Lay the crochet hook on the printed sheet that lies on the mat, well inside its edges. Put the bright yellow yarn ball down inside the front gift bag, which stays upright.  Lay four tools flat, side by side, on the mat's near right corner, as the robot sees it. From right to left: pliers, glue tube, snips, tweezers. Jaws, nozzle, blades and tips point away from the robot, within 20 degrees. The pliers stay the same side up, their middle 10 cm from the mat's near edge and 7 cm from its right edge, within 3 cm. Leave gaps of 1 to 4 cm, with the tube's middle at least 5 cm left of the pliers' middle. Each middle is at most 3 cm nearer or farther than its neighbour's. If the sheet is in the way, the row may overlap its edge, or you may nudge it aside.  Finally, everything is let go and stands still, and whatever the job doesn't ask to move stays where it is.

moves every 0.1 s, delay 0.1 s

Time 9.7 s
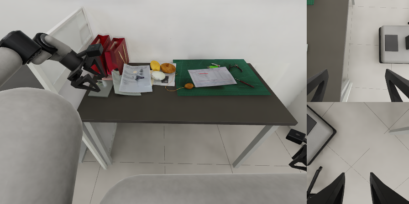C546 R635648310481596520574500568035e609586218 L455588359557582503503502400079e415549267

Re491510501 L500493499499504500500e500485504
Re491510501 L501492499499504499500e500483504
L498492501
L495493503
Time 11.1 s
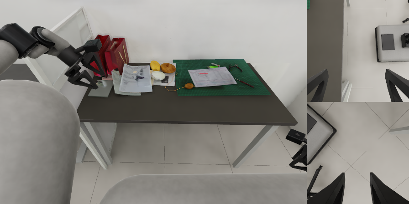C546 R635648310482596520573500568035e607588219 L455585359558582499497500400079e415544269

B518496500
B519495500
B519495500
B519495500
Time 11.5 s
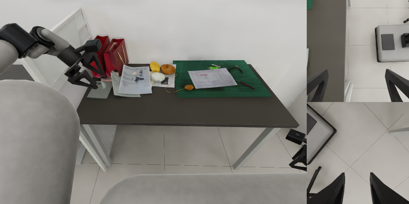C545 R631646312481596520573500568035e603586220 L451583360558582499498500400079e411542270

B519495500
B519496500
B519496500
B519496500
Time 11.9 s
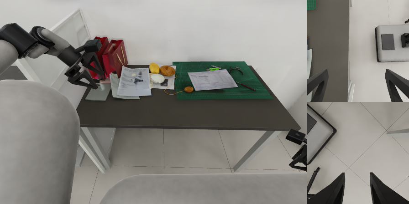C546 R631648309482596520573500568035e602588217 L450585358558582498497500400079e410544268

B518495500
B518495500
B518495500
B519495500
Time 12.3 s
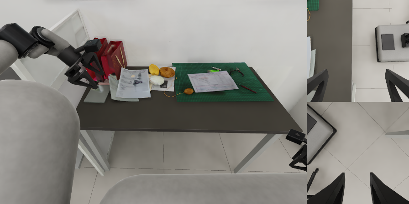C545 R630646312482596520573500568035e601586221 L449582362558582498497500400079e409542272

B519495500
B519495500
B519496500
B519496500
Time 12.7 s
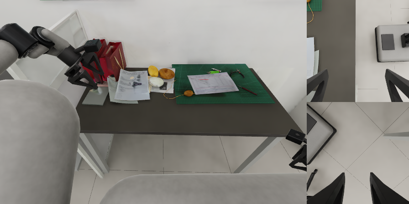C545 R631647311482596520573500568035e602587220 L450584360558582499498500400079e411543269

B519496500
B519495500
B519495500
B519495500
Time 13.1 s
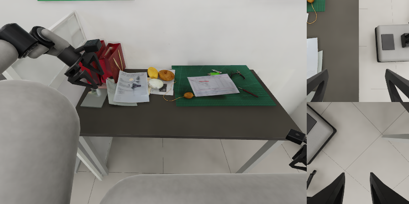C545 R632646310482596520574500568035e602586219 L452583360558582498497500400079e411542270

B519495500
B518495500
B518496500
B518496500
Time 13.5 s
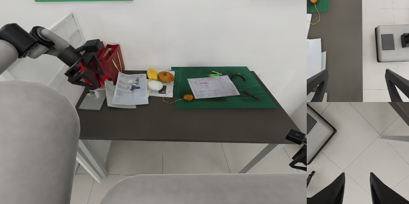C546 R635647310482596520574500567035e606587219 L455584360558582498497500400079e415543270

B519496500
B519495500
B519495500
B519495501
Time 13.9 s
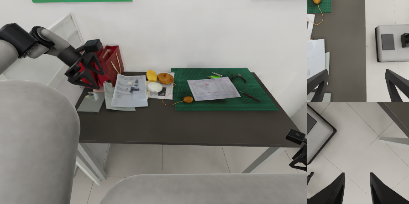C546 R631650311482596520574500567035e601590220 L451587362558582498497500400079e410546272

B519495500
B519495500
B519495500
B519496500
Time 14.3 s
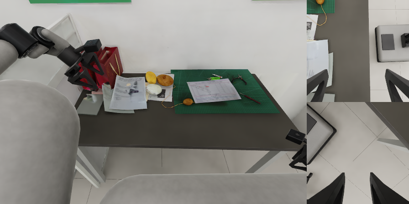C545 R630650306482596520574500567035e600590215 L450587357558582498496500400079e409547267

B519496500
B519496500
B519495500
B518495500
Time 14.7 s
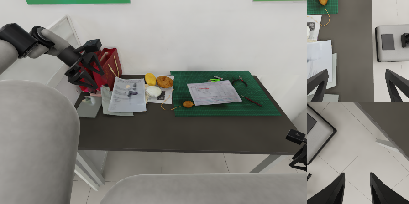C545 R630650313482596520574500568035e601590221 L450587363558582498497500400079e409546272

B518495500
B518495500
B519495500
B519495500
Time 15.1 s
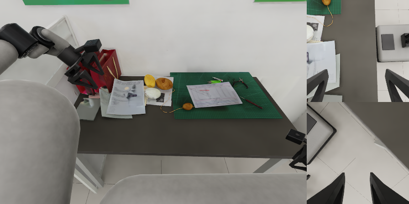C546 R631650313482596520573500568035e602590222 L451586362558582499498500400079e411546271

B519496500
B519496500
B519496500
B519495500
